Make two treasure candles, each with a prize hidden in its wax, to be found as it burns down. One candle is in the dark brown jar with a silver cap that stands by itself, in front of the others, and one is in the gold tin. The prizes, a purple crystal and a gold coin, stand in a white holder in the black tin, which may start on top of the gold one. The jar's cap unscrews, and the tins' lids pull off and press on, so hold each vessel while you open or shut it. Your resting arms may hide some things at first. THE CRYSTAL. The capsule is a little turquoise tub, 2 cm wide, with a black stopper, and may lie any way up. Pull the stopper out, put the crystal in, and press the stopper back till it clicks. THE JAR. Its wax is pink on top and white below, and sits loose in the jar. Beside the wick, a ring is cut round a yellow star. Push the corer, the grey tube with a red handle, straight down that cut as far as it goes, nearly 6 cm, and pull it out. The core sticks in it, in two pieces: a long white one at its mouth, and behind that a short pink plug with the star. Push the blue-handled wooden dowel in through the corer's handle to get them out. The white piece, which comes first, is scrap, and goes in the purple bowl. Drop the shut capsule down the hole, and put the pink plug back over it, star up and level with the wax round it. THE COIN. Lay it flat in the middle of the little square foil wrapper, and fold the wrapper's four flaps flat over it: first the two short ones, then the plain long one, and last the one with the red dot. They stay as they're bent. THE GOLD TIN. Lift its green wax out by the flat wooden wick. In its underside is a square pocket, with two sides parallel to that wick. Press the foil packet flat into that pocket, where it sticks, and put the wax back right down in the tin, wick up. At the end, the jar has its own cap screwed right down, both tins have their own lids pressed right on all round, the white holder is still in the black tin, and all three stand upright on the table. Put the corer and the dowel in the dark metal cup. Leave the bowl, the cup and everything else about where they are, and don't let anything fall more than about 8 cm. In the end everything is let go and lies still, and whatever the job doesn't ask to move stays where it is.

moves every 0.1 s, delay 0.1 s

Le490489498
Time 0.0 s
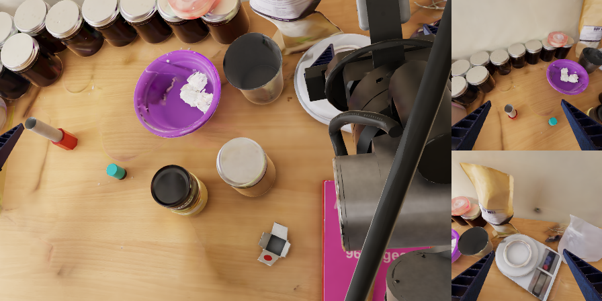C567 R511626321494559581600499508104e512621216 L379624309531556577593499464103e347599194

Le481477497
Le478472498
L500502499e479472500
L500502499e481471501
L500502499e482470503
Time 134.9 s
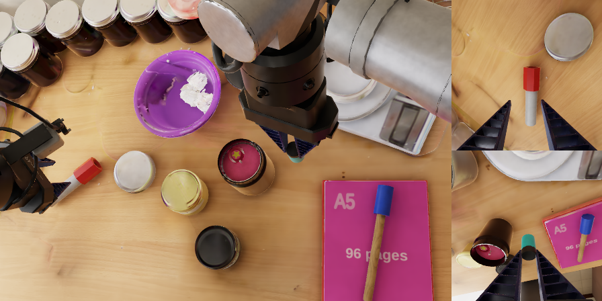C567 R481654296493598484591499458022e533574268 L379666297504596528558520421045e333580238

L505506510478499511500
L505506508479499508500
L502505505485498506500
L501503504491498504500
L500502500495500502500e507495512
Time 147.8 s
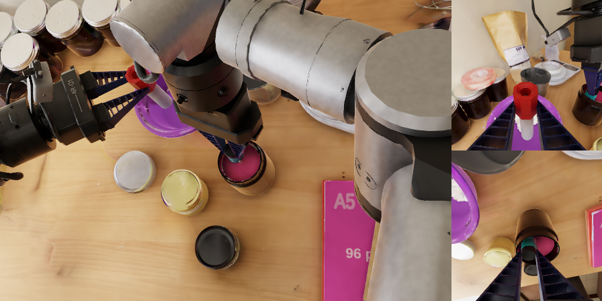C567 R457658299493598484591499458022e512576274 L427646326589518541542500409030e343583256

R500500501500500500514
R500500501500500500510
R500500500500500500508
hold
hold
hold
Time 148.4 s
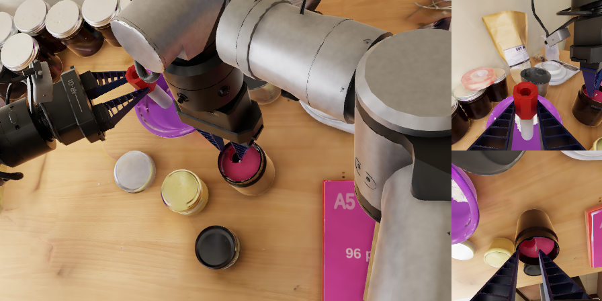C567 R458659299493598484591499458032e513575274 L427646326589518541542500409030e343583256

R500493500
R500486500
R506484499500499501507
R513487496499498501507
R534496489497497501500
R550503483495495501500
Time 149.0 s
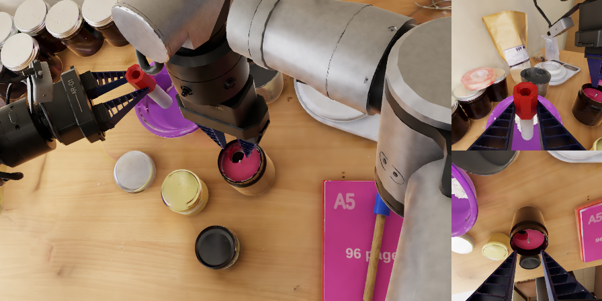C567 R465653296492598482592500461038e520573272 L427646326589518541542500409030e343583256

R559510480494494501500
R556513479495494502500
R557516479495495501500
R555517479494495502500
R550516482495496502500
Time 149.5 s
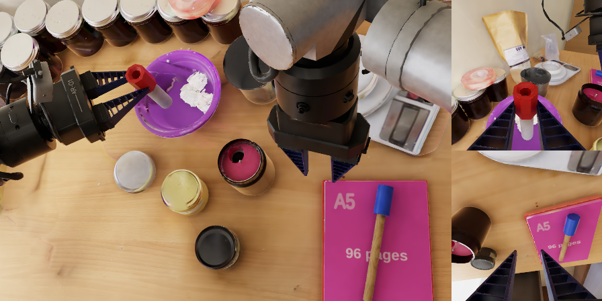C567 R495660285492595471596500472038e540575263 L427646326589518541542500409030e343583256

R545515484496497501500
R531511488497497500500
R521508492498499500500
R510504497
R504502499
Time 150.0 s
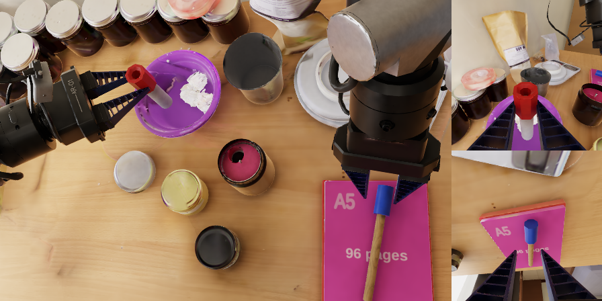C567 R510665280492594467597500476038e547576257 L427646326589518541542500409030e343583256

hold
hold
R500508499
R500515499
R501521499
R501523500
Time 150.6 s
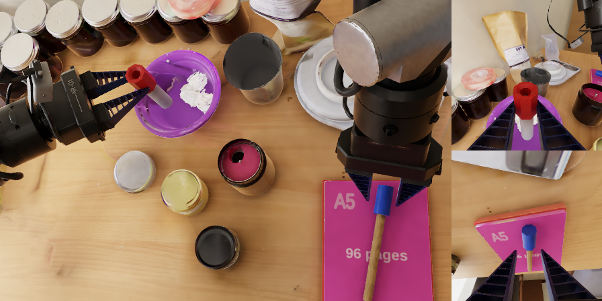C567 R509670280492594467597500476038e546578257 L427646326589518541542500409030e343583256

R501516499
R501509499
R501504500500499500463
R501501499499499500463
R501500500499500499478
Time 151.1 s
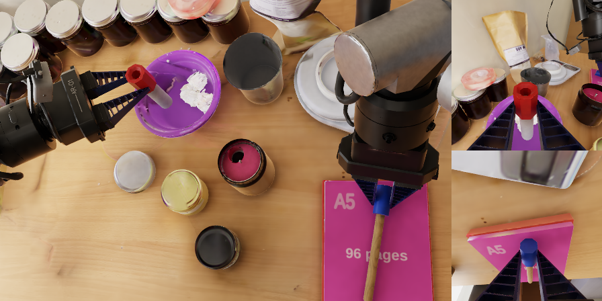C567 R509675280492594466597500476022e544580257 L427646326589518541542500409030e343583256

R501500500500500499480
R501500500500500500480
R500500500500500500480
hold
hold
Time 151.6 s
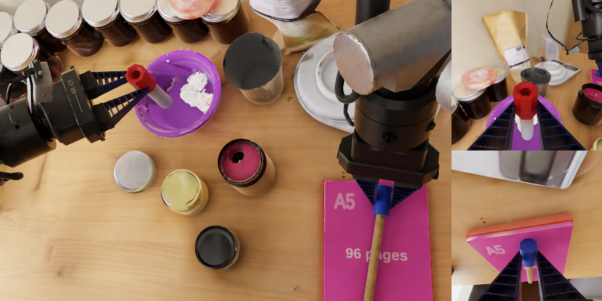C567 R510675280492594466597500476022e545580257 L427646326589518541542500409030e343583256

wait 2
R500488500
R500475500
R485463510506493509490
R470457517511486518490
R462456521514484520490
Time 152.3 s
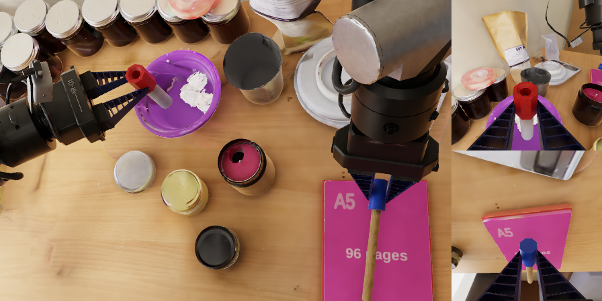C567 R504661282484595472598513487022e548575256 L427646326589518541542500409030e343583256

R460458522514484519490
R457460522515483519490
R457460523517484518490
R457460522518485517490
R457461523518484517490
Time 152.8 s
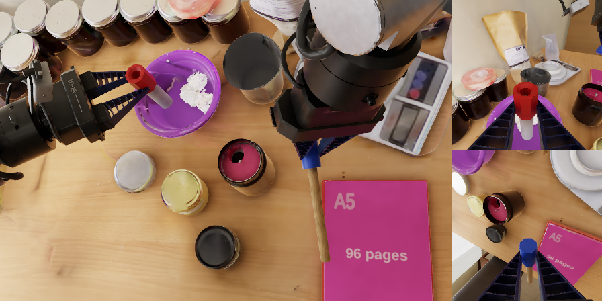C567 R485643293461591490589540521022e551570255 L427646326589518541542500409030e343583256

R457462523519485516490
R455461523520486516490
R455462522521486515490
R456462523522487514490
R455462523523487513490e489511506
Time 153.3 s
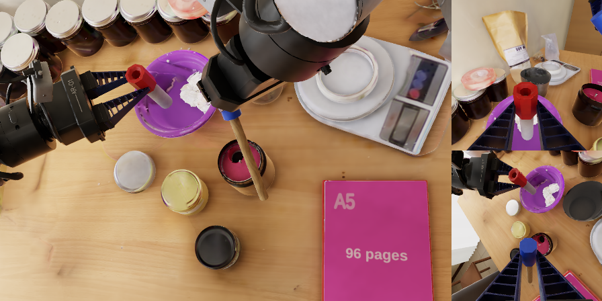C567 R462624306438578508565546560022e549570257 L427646326589518541542500409030e343583256

R455463522523488513490e486513507
R455464521523490513490
R456466522524491512490
R454467522525491511490
R454467524525492511490
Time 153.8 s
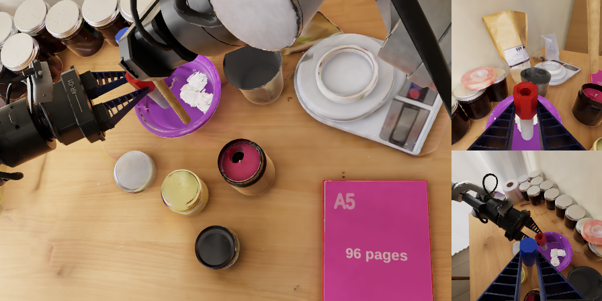C567 R436604320419553525540518590022e541576261 L427646326589518541542500409030e343583256

R463478519520494509490
R472489515515497506490
R486503508507499503490
R497511502
R502508501
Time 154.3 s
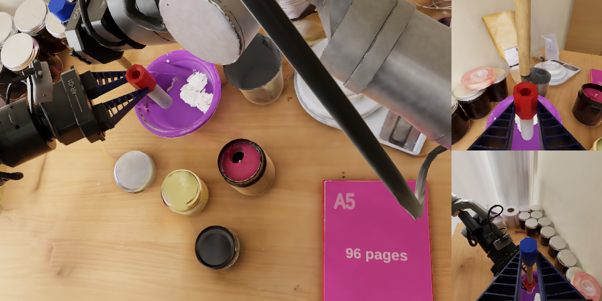C567 R424600327413539531533500594022e534581264 L427646326589518541542500409030e343583256

hold
hold
hold
R499505500
R499511500
R500516500
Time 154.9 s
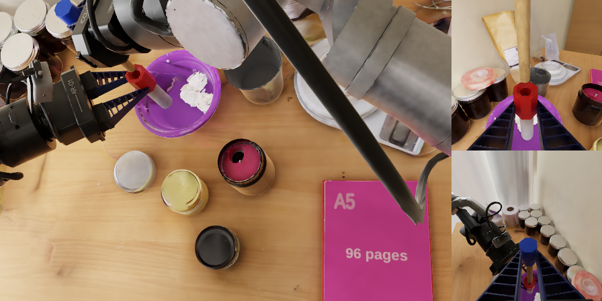C567 R424602327413538531533500594022e534583263 L427646326589518541542500409030e343583256

R500516500
R500520500
R500525500
R501527500
R501527500
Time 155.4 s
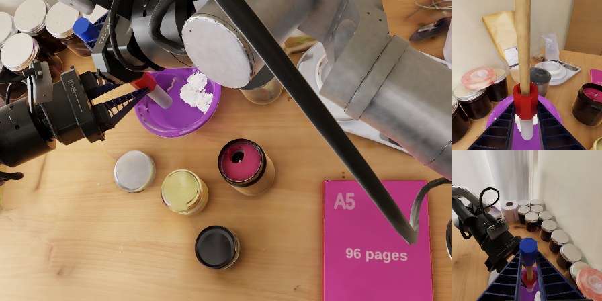C567 R424612327413538531533500594022e533587261 L427646326589518541542500409030e343583256

R501522500
R501518500
R500515501
R500517500
R501518500
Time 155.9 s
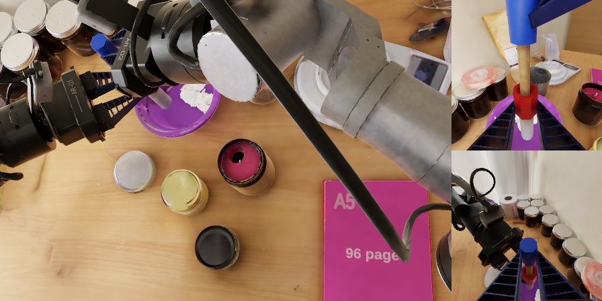C567 R424622327413538531533500594022e531592258 L426646326589518541542500409030e343583256

R501517500
R501517500
R500517500
R500510500
R501505499
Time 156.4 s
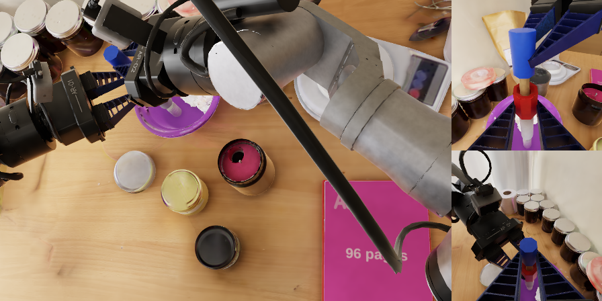C567 R424629327413538531533500594022e530595257 L426646326589518541542500409030e342583256

hold
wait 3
R501492500 L501495500
R501483499 L501489500
R504476497 L504482497
R506474494 L506480495
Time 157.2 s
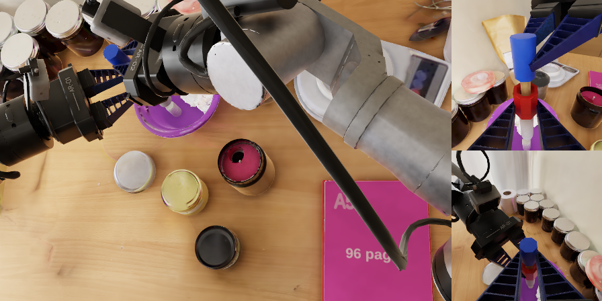C567 R425626326413539531534501594022e532594257 L427642326589517541542500409030e341581256

R510477491 L511482491
R514480488 L514485488
R519488483 L519492483
R522494481 L522496480
R524497479 L524499479
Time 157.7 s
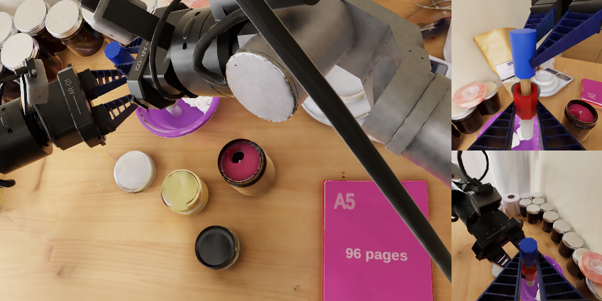C567 R434617319413539531533500594022e542589252 L436634318589518541542501409030e338579252

R524497480 L525499479
R524497479 L525499479
R524496479 L525498479
R524496479 L524498479
R524497480 L524499480
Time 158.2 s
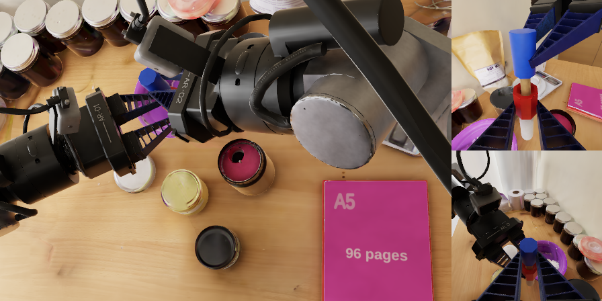C567 R446616308413539531533500594022e554587241 L449633307589518541542501409030e338586245

R521498482 L522500482
R518499484 L519500484
R514500488e510499481 L515502487
R512502490e507501483 L511503490
R506501495 L506502494
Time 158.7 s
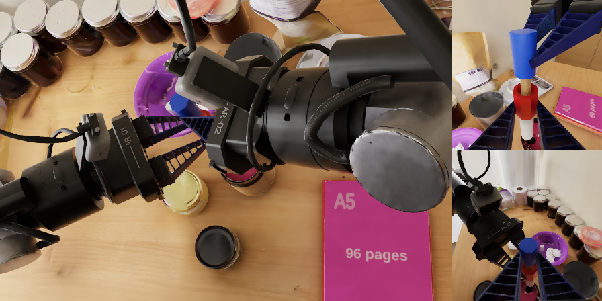C567 R455616300413539531533500594022e561584231 L458634299589518541542500409030e341595239

R502499499 L502501498
hold
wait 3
R500506500 L501508500
R501513500 L501515500
R501515500 L500516500
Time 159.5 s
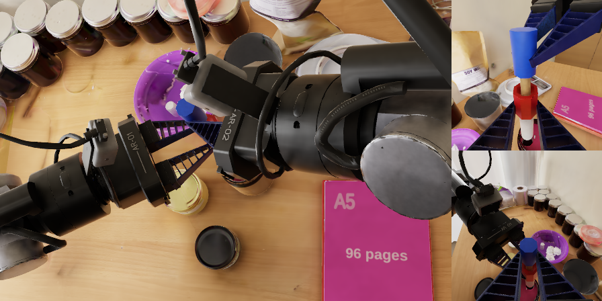C567 R456618299413539531533500594022e561585229 L459637299589517541542500409030e343597238

R501513500 L500513500
R500509500 L500509500
R500507500 L500507500
R500507500 L500504500
R500509500
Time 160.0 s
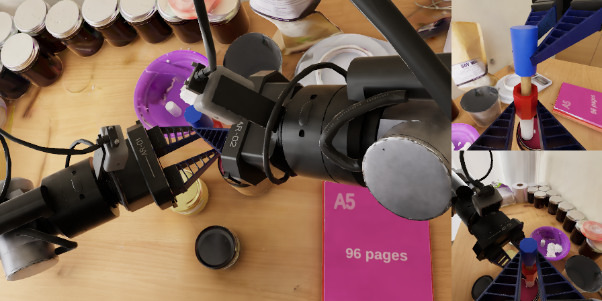C567 R456623299413539531533500594022e560588228 L459641299589518541542500409030e344598239

R500510500
R500510500
R500506500 L500498500
R500503500 L500496500
Re497505497 L500495500
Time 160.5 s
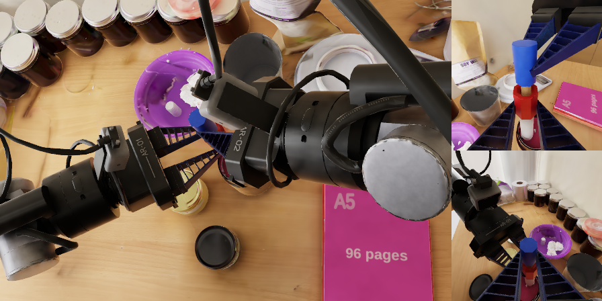C567 R456626299413539531533500594022e559589227 L459640299589518541542500409030e344598239

Re497506497 L500495500
R500496500 L500492500
R500491500 L500489500
R499484500 L499484501
R499480500 L499480500
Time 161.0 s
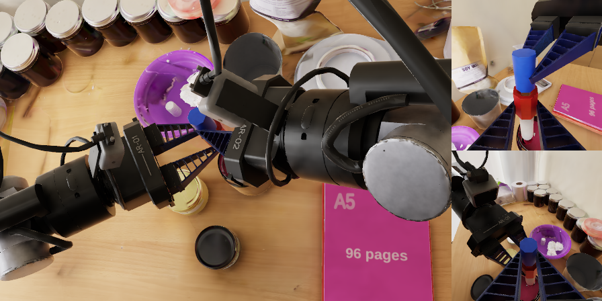C567 R456623299413539531534501594022e559589227 L459636299589518541542500409030e343597238

R499487500 L499487500
R499496500 L500496500
hold
hold
hold
